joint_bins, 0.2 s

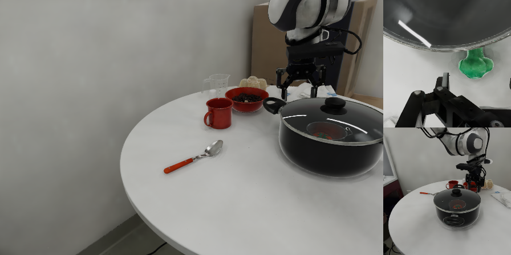R joints -9 50 -9 -78 4 123 14, 686 -190 93, -10 0 -99, 51 86 -5, 74. Camera 141 382 418, 82 -31 -49, -39 -92 -7

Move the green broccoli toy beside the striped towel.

128 132 128 131 128 127 126 221
